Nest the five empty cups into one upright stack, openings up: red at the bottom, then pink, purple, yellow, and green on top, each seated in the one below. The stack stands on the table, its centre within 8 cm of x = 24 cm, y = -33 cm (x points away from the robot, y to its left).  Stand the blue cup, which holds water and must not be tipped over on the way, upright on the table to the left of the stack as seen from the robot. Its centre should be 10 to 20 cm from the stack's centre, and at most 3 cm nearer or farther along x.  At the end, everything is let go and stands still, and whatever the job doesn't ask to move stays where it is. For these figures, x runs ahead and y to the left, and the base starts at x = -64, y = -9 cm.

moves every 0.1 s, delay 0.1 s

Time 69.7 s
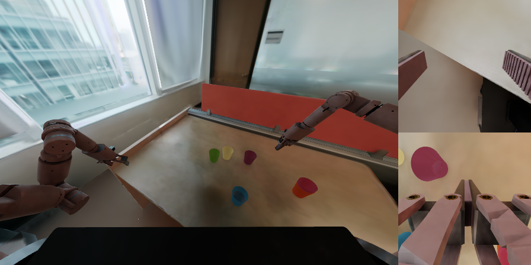C537 R607625373487597522599514499000e658546302 L387630347502596529600498501082e363605299 E500537

R460541521e469526530
R474526510e480516517
R489510503e492506507
R498502501
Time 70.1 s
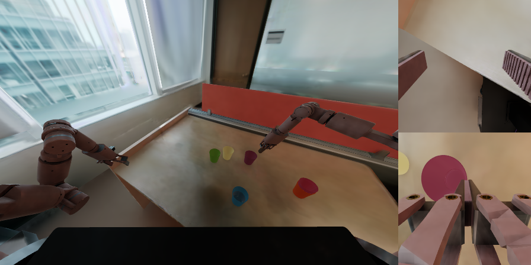C537 R596637379486597521599514499000e649553312 L387630347502596529600498501082e363605299 E500537

hold
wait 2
R500504500500501500523
R501509500500501500523
R501511500499500500519
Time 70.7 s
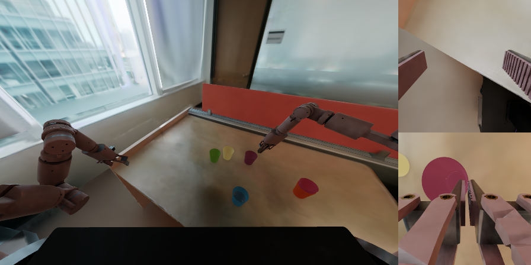C537 R596638379486597522599515498011e649554312 L387630347502596529600498501082e363605299 E500537

R501510501499500500505
R500510501
R500511501
R500511501
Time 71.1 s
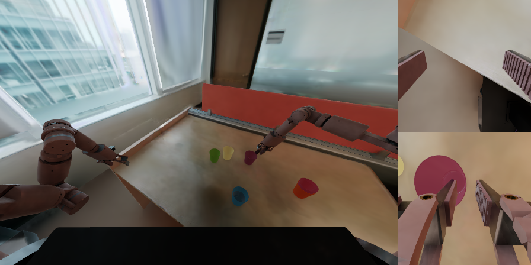C537 R596642380486597521599515498022e648556312 L387630347502596529600498501082e363605299 E500537

R499510502
R498510502500500500494
R498510502500500500494
R499505501500500500479
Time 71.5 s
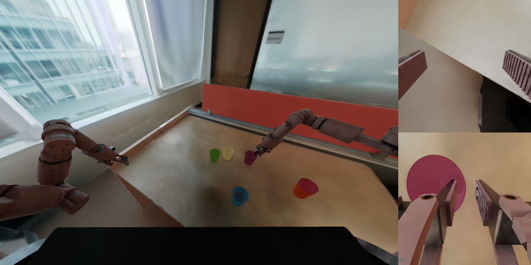C537 R596647381486597521599515498018e647558313 L387630347502596529600498501082e363605299 E500537

R500502500500500500482
R500500499500500500493
R500500499
hold
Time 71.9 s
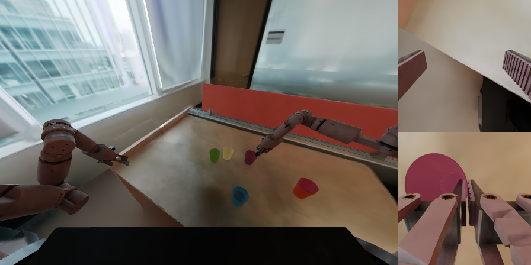C537 R595647381486597521599515498003e647558313 L387630347502596529600498501082e363605299 E500537

hold
R500491500
R501483500
R505473496
R510466490
R518465482
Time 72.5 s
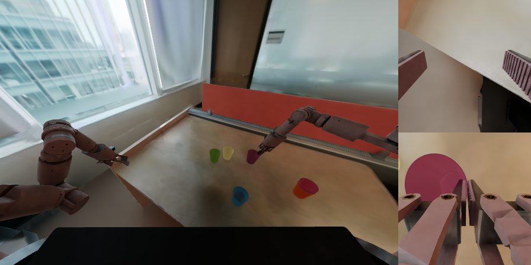C537 R598640378487597520599514498003e649555311 L387630347502596529600498501082e363605299 E500537

R524468476
R528470473
R528471473
R528471473
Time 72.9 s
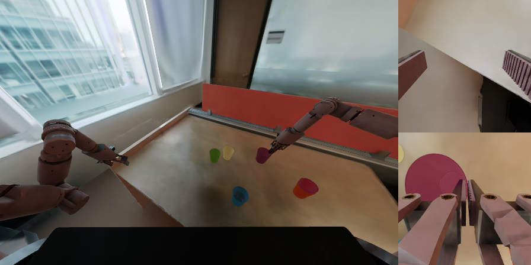C537 R607627368487597521599514498003e659546301 L387630347502596529600498501082e363605299 E500537

R528471472
R528471472
R528471472
R526474475
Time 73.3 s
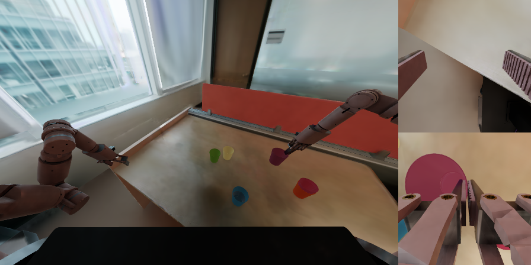C537 R619615355487597520599514498003e667539287 L387630347502596529600498501082e363605299 E500537

R523476478
R513487488
R504497497
hold
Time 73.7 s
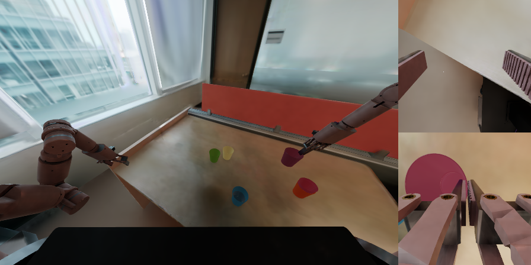C537 R627607348487597521599514497003e671535277 L387630347502596529600498501082e363605299 E500537

hold
hold
R505503496e502499493
R519513483499499500498e506494475
R534523467499498501498e508488454
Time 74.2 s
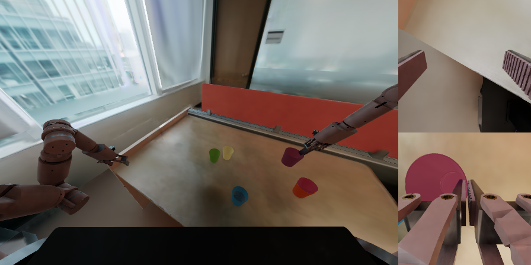C537 R629609347486597521599514499003e672533271 L387630346502596529600498501082e363605299 E500537

R544526455e505481440
R544521452e498477440
R537514458500503499498e492477450
R524507472500503499498e492484468
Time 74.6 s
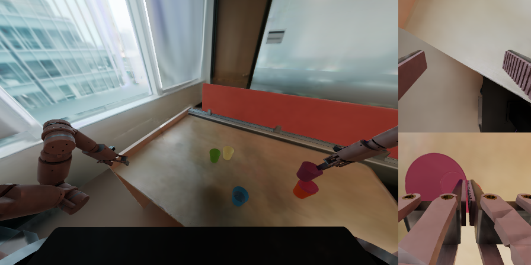C537 R646617328486597522599515500003e673526252 L387630347502596529600498501082e363605299 E500537

R510503488e496493487
R502501497
hold
hold
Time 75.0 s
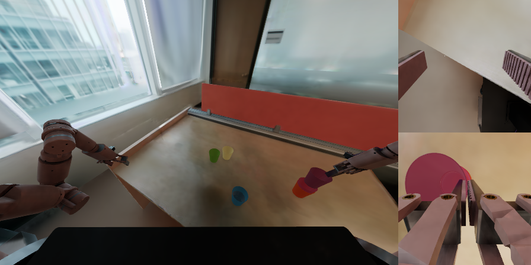C537 R649619325486597521599514498003e671523246 L387630347502596529600498501082e363605299 E500537

hold
R500505500
R499510500
R499512500
R499512500
R499512500
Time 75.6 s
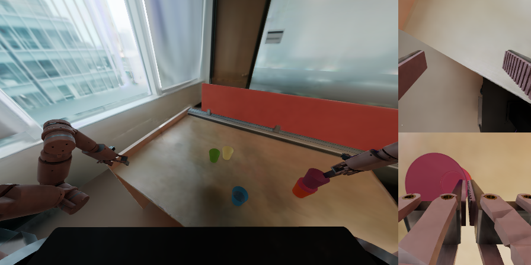C537 R648623326486597522599515498003e671524247 L387630347502596529600498501082e363605299 E500537

R500512499500500499498
R500512499
R499512500
R500511500
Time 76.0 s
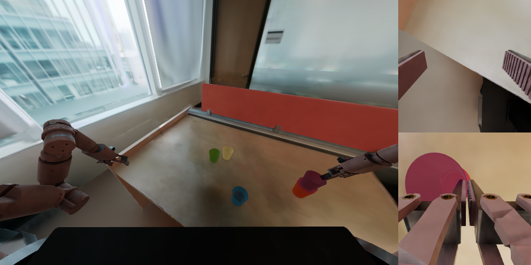C537 R648627326487597522599514499003e672524248 L387630347502596529600498501082e363605299 E500537

R500512499
R500512499
R500512499
R500512500
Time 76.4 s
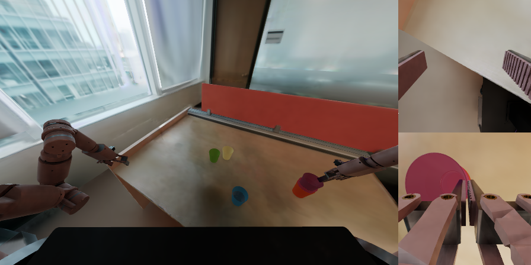C537 R648633326487597522599514498003e672524251 L387630347502596529600498501082e363605299 E500537

R500512500
R500510499
R499509499
R500505500500500500528
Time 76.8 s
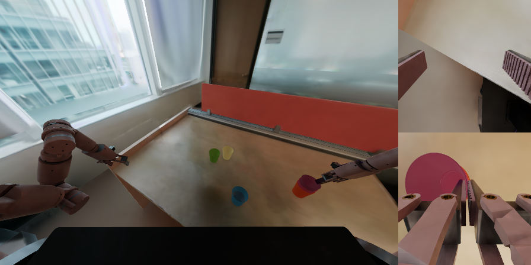C537 R648637326487597522599514499003e672525252 L387630347502596529600498501082e363605299 E500537

R500501500500500500528
R500499500500500500523
R500498500500500500506
R500491499
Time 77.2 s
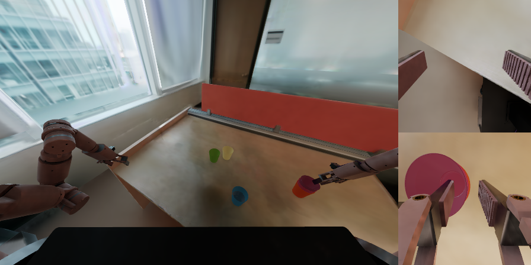C537 R648637326487597522599514499029e672525253 L387630347502596529600498501082e363605299 E500537

R500483500
R492474507
R485467512
R476467518
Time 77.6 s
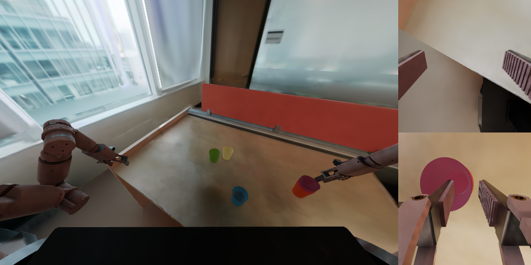C537 R645628327487597520599514498029e672525253 L387630347502596529600498501082e363605299 E500537

R470470523
R467471525
R468472525
R467472525
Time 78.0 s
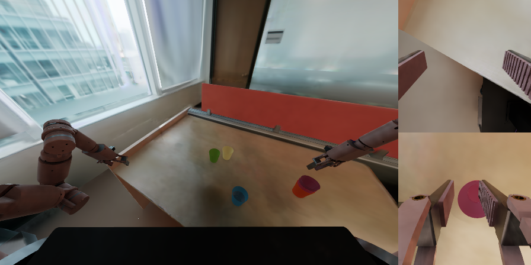C537 R632615336487597520599513498029e673529264 L387630347502596529600498501082e363605299 E500537

R465471525
R468473524
R471475522
R483486512
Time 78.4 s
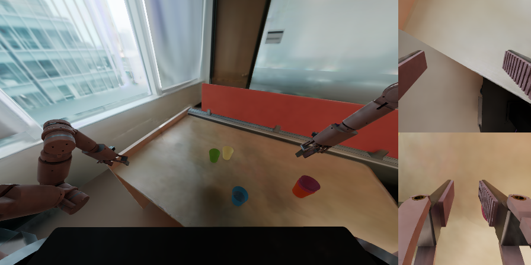C537 R619604346488597520599513498029e671535279 L387630347502596529600498501082e363605299 E500537

R494497503
hold
hold
hold
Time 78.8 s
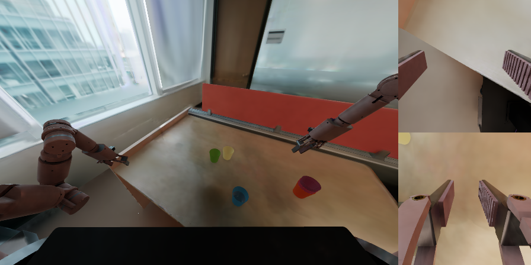C537 R617602347487597521599514499029e669536283 L387630347502596529600498501082e363605299 E500537

R498500504e499501502
R492503514501501502500e496505511
R483506526502501503500e492509521
R477512534501500503500e485513532
R468515542501500504500e478517539
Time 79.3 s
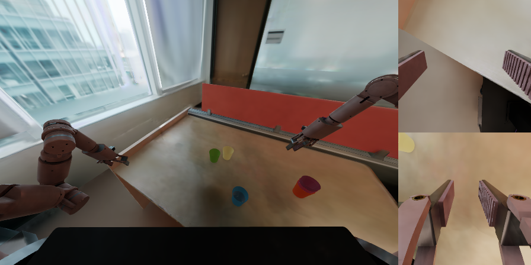C537 R613604355485596523599516497029e666539289 L387630347502596529600498501082e363605299 E500537

R460520545500501504500e471519544
R454525544499500503500e464520545
R450528541e458521544
R447532536e454521540
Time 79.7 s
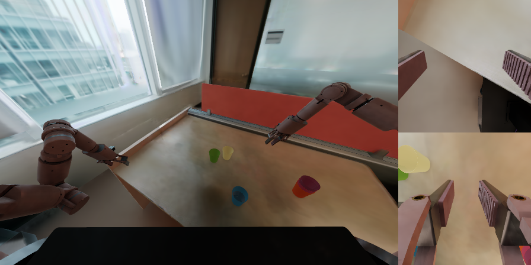C537 R596613374480595523598521496029e653547307 L387630347502596529600498501082e363605299 E500537

R445534529499500499500e450519535
R446534523498499498500e447517531
R449532517498498497500e448515524
R455529510499498497500e453512518
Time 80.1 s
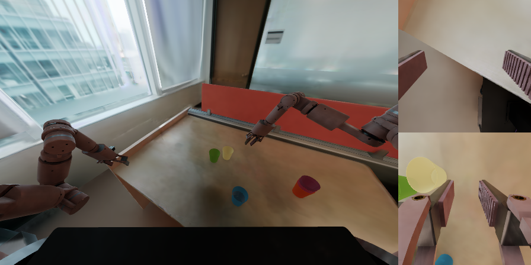C537 R572630388483596521598518496029e631555322 L387630347502596529600498501082e363605299 E500537

R462524505500498497500e461510512
R472518503500499497500e470507507
R483510501e481503504
R494503500e493501501
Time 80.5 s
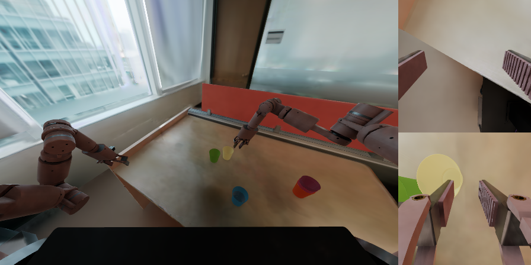C537 R560637389486597521599515498029e618559326 L387630347502596529600498501082e363605299 E500537

hold
hold
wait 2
R499505501500500500494
R499509502500500500494
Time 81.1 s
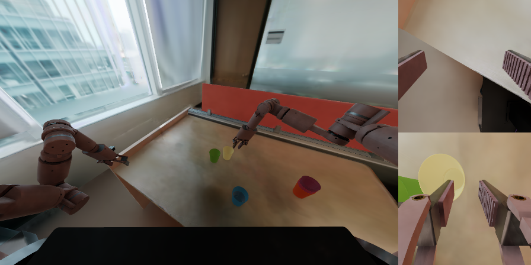C537 R560638390486597521599515498028e616559326 L387630347502596529600498501082e363605299 E500537

R498510502500499500495
R498510502
R498510502
R499510502
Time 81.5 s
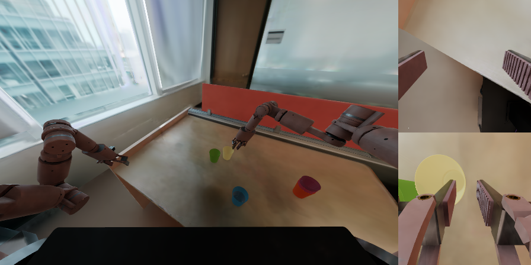C537 R559642391486597521599515499024e615561326 L387630347502596529600498501082e363605299 E500537

R499511502
R498511502
R498510501499500499492
R499509501499500499492
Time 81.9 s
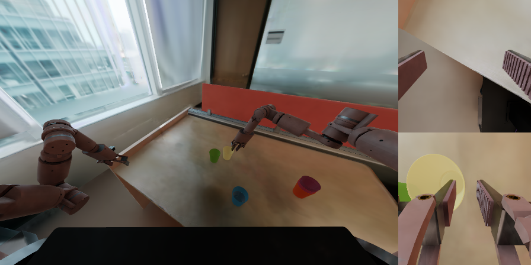C537 R559647392487597521599514498022e613563326 L387630347502596529600498501082e363605299 E500537

R499505501500500500479
R500502500500500500483
R500500500500500500493
hold
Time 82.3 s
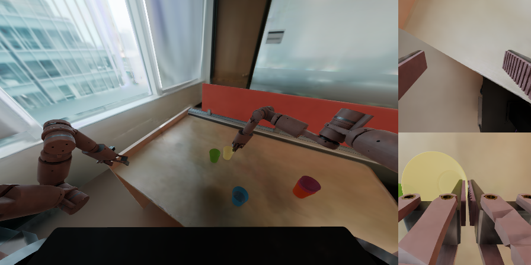C537 R559648392487597521599514498003e612563327 L387630347502596529600498501082e363605299 E500537

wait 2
R500490500
R500481500
R507470496
R514464490
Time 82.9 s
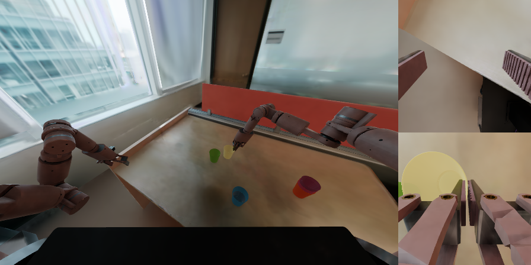C537 R559641391487597520599513498003e616560326 L387630347502596529600498501082e363605299 E500537

R525465484
R532467479
R535469477
R535470477
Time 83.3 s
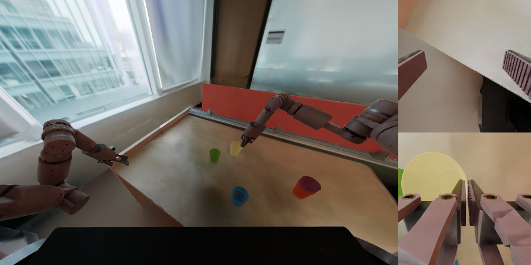C537 R569628384486597520599514498003e627554323 L387630347502596529600498501082e363605299 E500537

R535470477
R535469477
R535470477
R535470477
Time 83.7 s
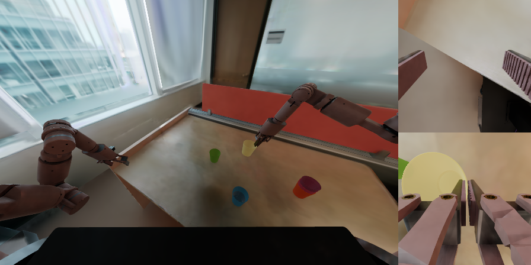C537 R584616373487597520599514499003e643547316 L387630347502596529600498501082e363605299 E500537

R535469476
R534469476
R532472479
R529475481
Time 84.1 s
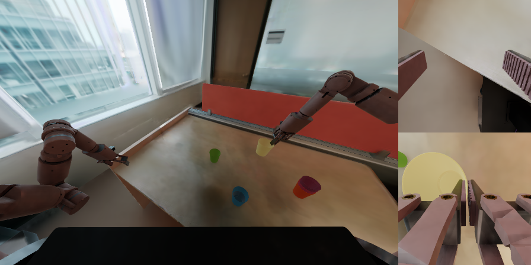C537 R600602361487597520599514498003e655540305 L387630347502596529600498501082e363605299 E500537

R516485489
R504496498
hold
hold
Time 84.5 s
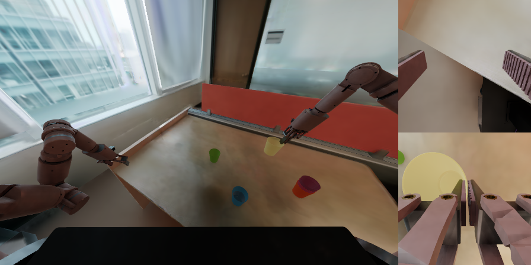C537 R604598359487597520599513498003e659537300 L387630347502596529600498501082e363605299 E500537

hold
R505502499e503500496
R517508494500499500498e511500485
R532515487499498500498e520498471
R545520479e525496457
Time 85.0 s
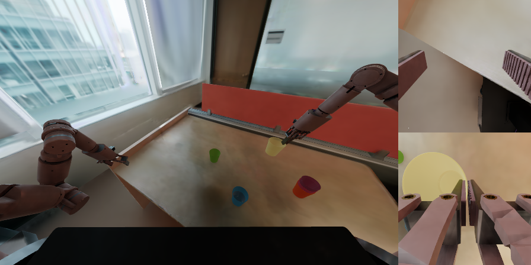C537 R608599357486597521599514500003e662537295 L387630347502596529600498501082e363605299 E500537

R551521471499500500498e526493447
R555522464e522490439
R554519459e517487435
R549514457e509484435
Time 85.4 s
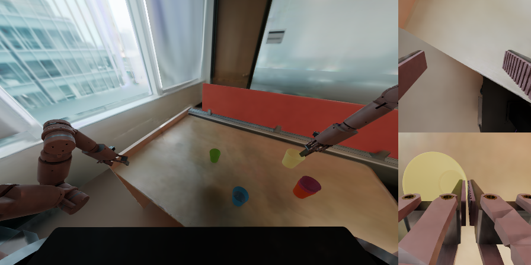C537 R632610342485597519599514502003e672533270 L387630347502596529600498501082e363605299 E500537

R544513458500502500498e501482441
R535508462500503500498e496483448
R525504471501503499498e494487462
R515502483e495492476
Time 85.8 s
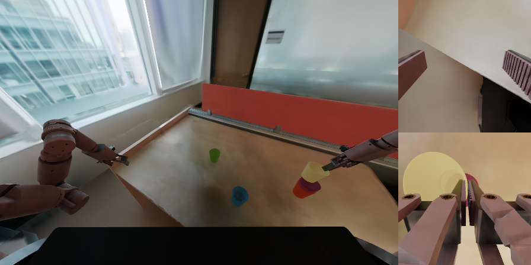C537 R646613328486597521599514500003e673527250 L387630347502596529600498501082e363605299 E500537

R506500493e498497492
R501500498
hold
hold
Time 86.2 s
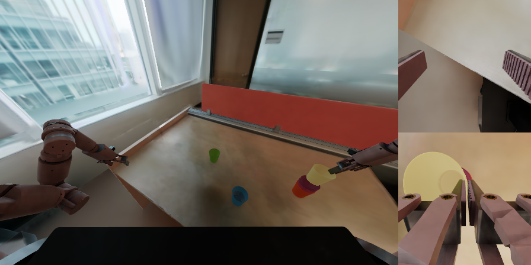C537 R648613325487597522599514499003e672526245 L387630347502596529600498501082e363605299 E500537

hold
R500505500
R500510500
R500512499
R500512499
R500512499499501500498
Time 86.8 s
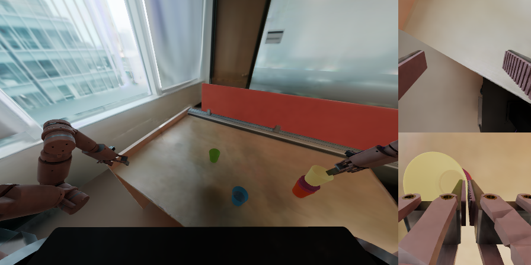C537 R648617326487597522599514499003e672526245 L387630347502596529600498501082e363605299 E500537

R500512500
R500512500
R500512499
R500512499
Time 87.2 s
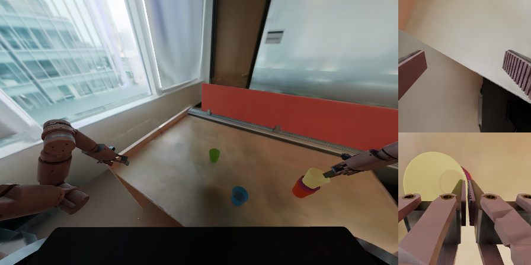C537 R648623325487597521599514498003e672526247 L387630347502596529600498501082e363605299 E500537

R500512499
R500512500
R500512500
R500512499
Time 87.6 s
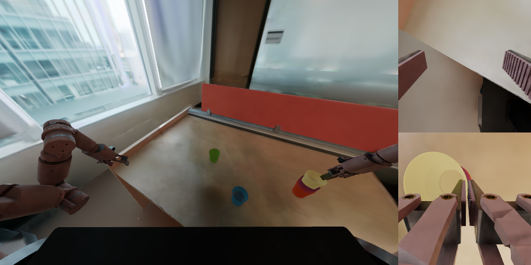C537 R648628326487597521599514498003e672526248 L387630347502596529600498501082e363605299 E500537

R500512499
R500510499
R499509499
R499505499500500500528
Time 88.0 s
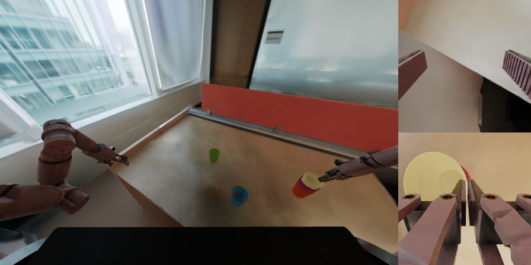C537 R648632325487597521599514498003e673526249 L387630347502596529600498501082e363605299 E500537

R500501499500500500528
R501499500500500500522
R500498500500500500506
R500491500
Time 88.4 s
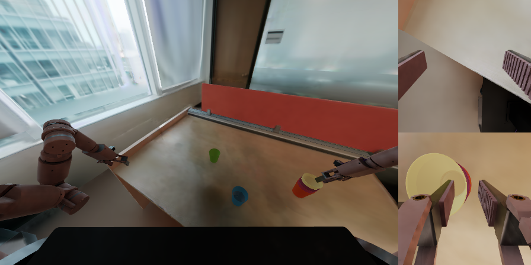C537 R648632325487597521599514498029e673526249 L387630347502596529600498501082e363605299 E500537

R500483500
R491473506
R482467511
R473467516
